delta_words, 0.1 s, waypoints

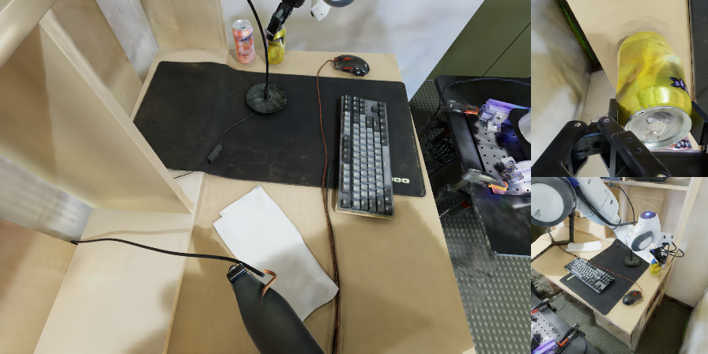R 24 481 758, -35 92 17, -43 0 -90, 63. Camera 586, -1 88 47, 100 1 0

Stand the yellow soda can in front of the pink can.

R right 1 tipaway 0 open 24
